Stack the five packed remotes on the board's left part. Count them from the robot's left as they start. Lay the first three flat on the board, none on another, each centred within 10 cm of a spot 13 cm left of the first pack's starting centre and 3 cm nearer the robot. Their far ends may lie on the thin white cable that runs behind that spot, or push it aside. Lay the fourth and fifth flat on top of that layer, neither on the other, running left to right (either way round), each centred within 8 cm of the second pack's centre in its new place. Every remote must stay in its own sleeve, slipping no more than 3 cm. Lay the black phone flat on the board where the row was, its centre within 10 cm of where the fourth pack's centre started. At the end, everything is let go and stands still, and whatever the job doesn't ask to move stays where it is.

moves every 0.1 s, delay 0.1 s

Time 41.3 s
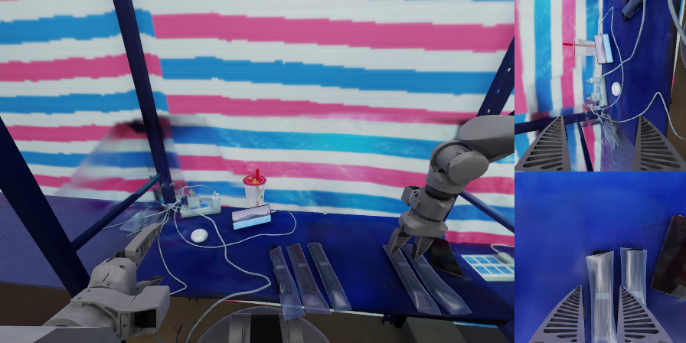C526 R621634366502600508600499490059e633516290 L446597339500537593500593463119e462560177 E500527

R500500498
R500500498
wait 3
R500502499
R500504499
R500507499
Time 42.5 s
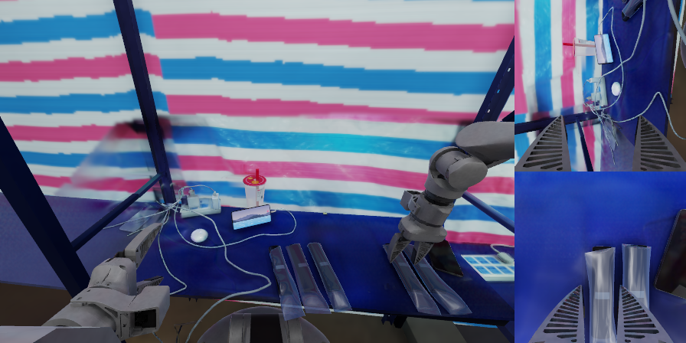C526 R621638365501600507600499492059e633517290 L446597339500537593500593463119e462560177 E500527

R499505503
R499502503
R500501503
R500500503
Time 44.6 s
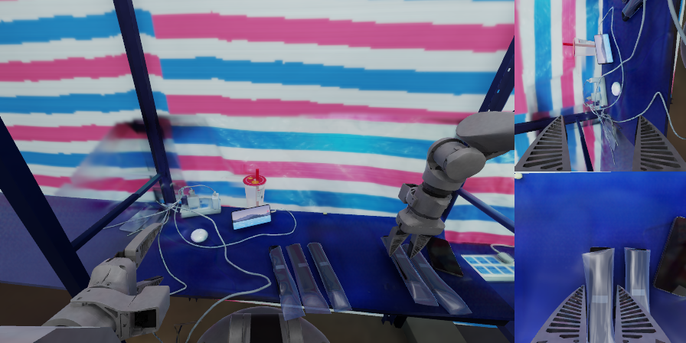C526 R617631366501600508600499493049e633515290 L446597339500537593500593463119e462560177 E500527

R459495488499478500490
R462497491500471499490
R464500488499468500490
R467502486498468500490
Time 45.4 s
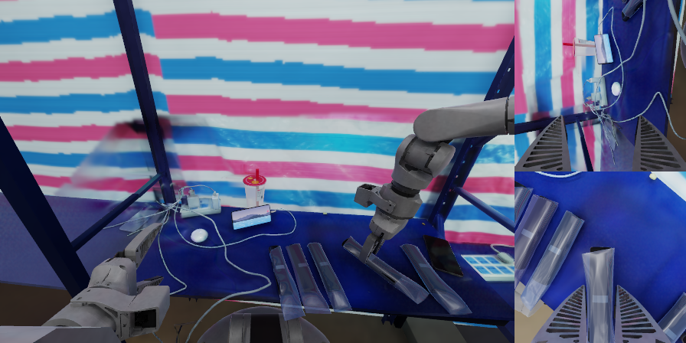C526 R589628363495600508577499564049e630512296 L446597339500537593500593463119e462560177 E500527

R470501489499469500490
R469501491500469500490
R468500491500469500490
R466499491500469500490
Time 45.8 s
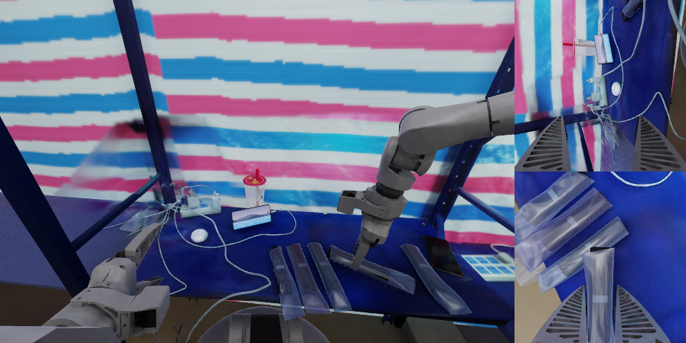C526 R577629360493600504543499590049e627509300 L446597339500537593500593463119e462560177 E500527

R460499491500469500490
R455500490500469500490e483494520
R448501487500481499490e477503525
R442502484499494500490
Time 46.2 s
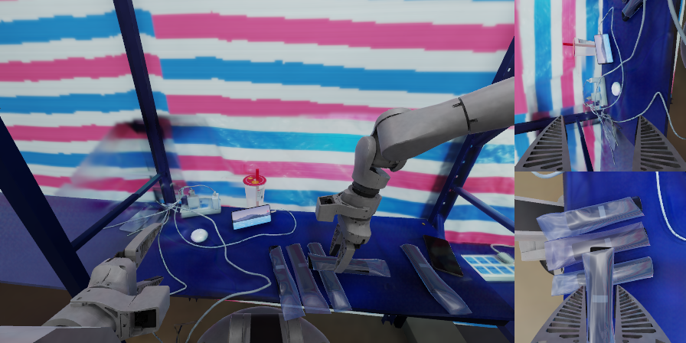C526 R559628358491600502504498600049e621505306 L446597339500537593500593463119e462560177 E500527

R456508483
R469510487
R482512492
R490513495
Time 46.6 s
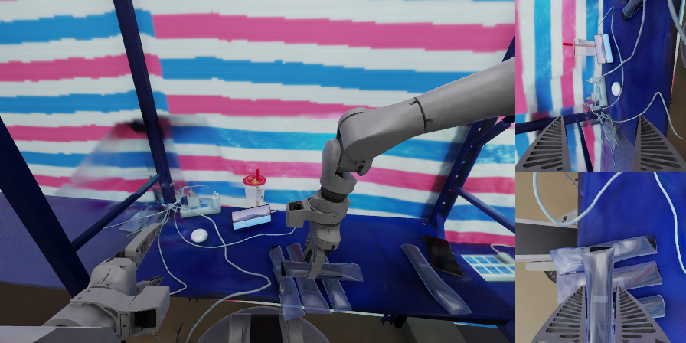C526 R541629353491600501501499600049e612508315 L446597339500537593500593463119e462560177 E500527

R498511496
R501508498
R502504499
R502502500
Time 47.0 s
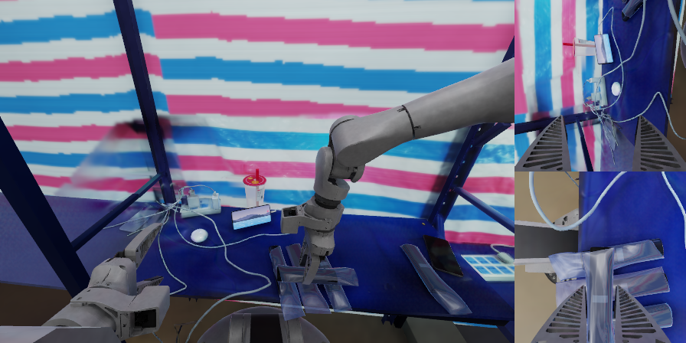C526 R539632352491600501500499600049e609510317 L446597339500537593500593463119e462560177 E500527

R502501500
R502501499
R502501499
R502501499
R502501499
R501501499
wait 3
R501500500500500500514
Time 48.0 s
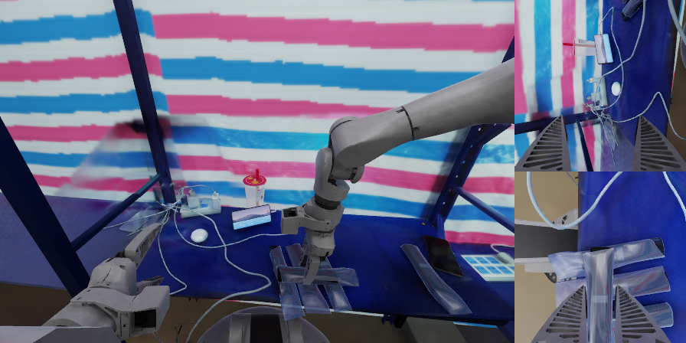C526 R540633352491600501501499600049e609510317 L446597339500537593500593463119e462560177 E500527

R501500500500500500512
R500500500500500500511
hold
hold
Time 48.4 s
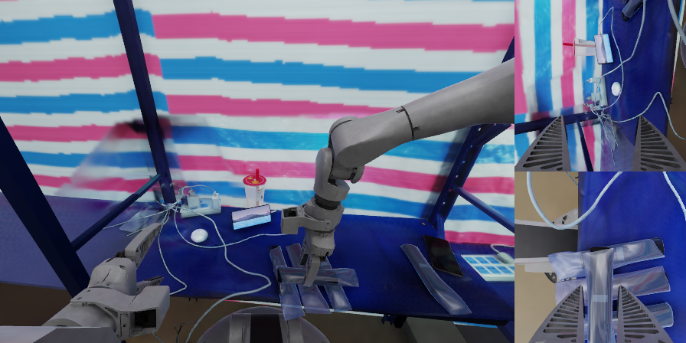C526 R540633352491600501501499600059e609510317 L446597339500537593500593463119e462560177 E500527

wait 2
R500493500
R500485500
R507480501
R513478503
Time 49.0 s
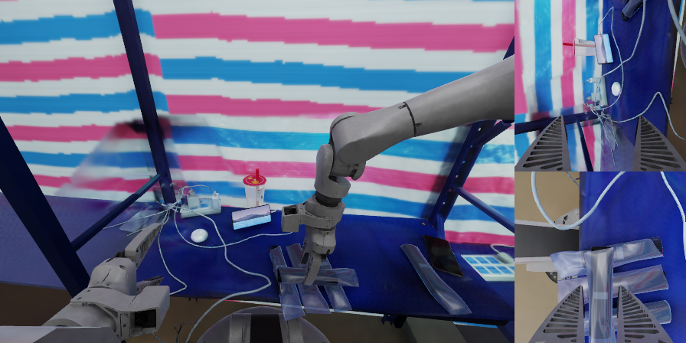C526 R540630352492600500501500600059e610509316 L446597339500537593500593463119e462560177 E500527

R533485508501506500500
R548491511501513500500
R557495512501522500500
R559496512501528500500
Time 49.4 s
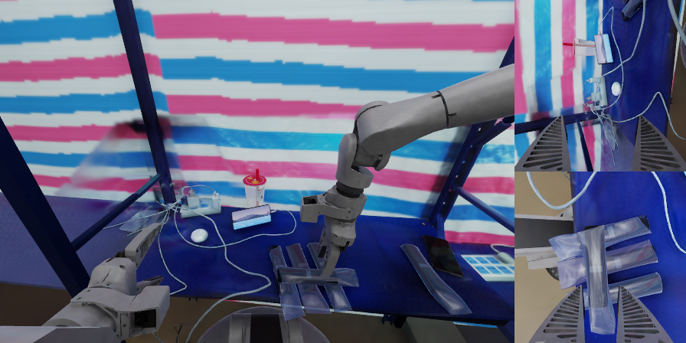C526 R555625354492600501513500599059e618507309 L446597339500537593500593463119e462560177 E500527

R556498511501531500500
R553499510501531500500
R550500510501531500500
R548501509500531500500
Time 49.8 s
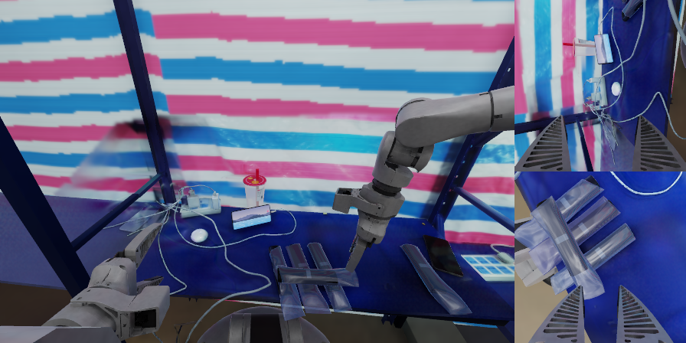C526 R577625357493600505552499585059e628511298 L446597339500537593500593463119e462560177 E500527

R548503508500531500500
R547504509500530500500
R548505509500530499500
R549507507500531499500
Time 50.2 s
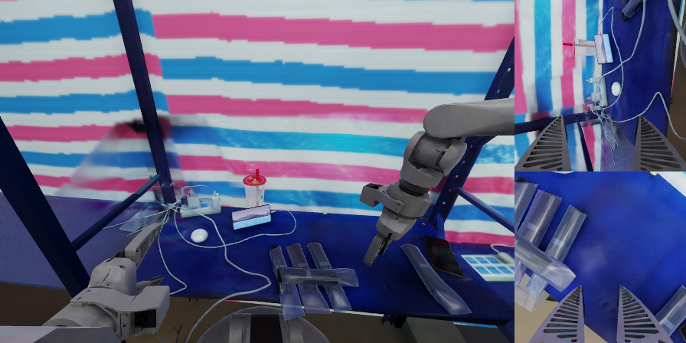C526 R595626360496600507583500556059e632516292 L446597339500537593500593463119e462560177 E500527

R551509508501531500500
R552509511501530500500e505501488
R557508513501530500500e503500493
R561505518502529499500
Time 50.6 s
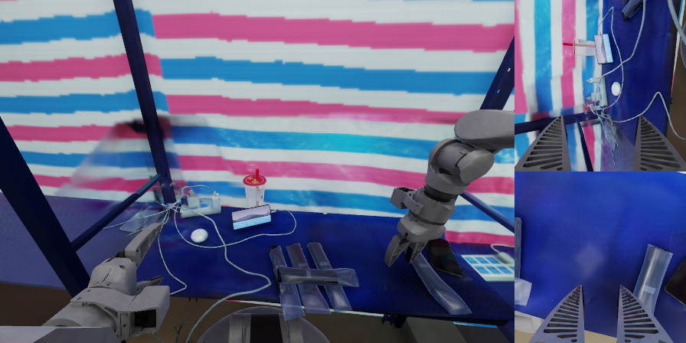C526 R615631360499600506599500517059e635518287 L446597339500537593500593463119e462560177 E500527

R554506514502520499500
R545508507501512499500
R529506505500505499500
R519503504
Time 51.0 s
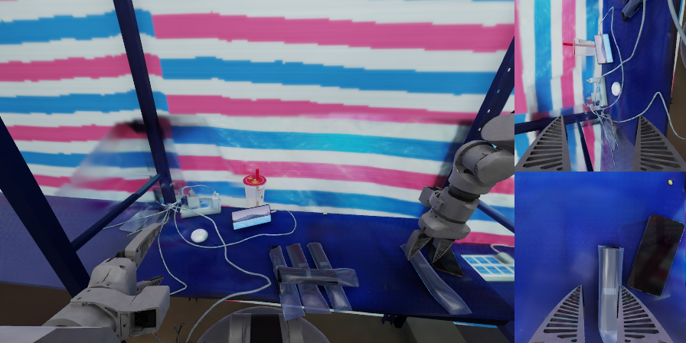C526 R634633364501600508600499491059e635520287 L446597339500537593500593463119e462560177 E500527

R508501503
R503500501
hold
R501499502
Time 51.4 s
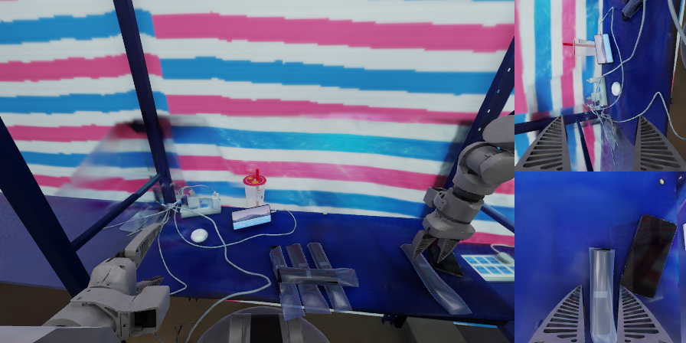C526 R637634365502600508600499491059e634520288 L446597339500537593500593463119e462560177 E500527

R501499502
R501499501
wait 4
R500502500
R500506500
R500511500500501501500
R500513501
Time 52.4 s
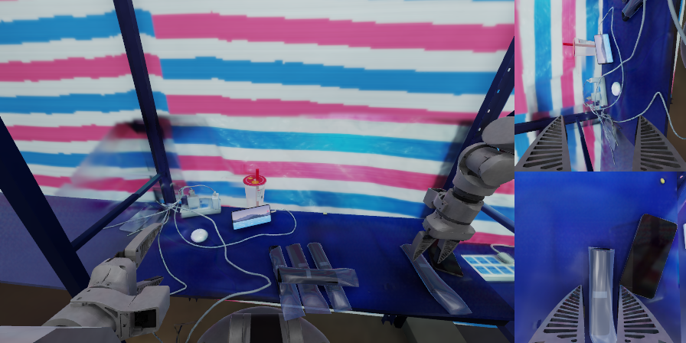C526 R637635364501600507600499491059e634520288 L446597339500537593500593463119e462560177 E500527

R502511501
R501507502
R501504502e500495501
R501502502e500495500
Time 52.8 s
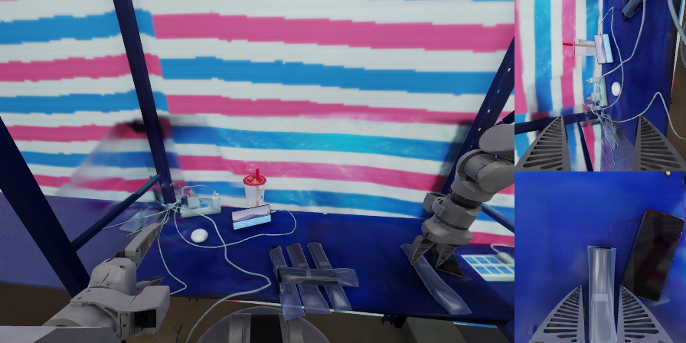C526 R637639364501600507600499491059e634521288 L446597339500537593500593463119e462560177 E500527

R499497505
R498498505
R498498504
R498499503
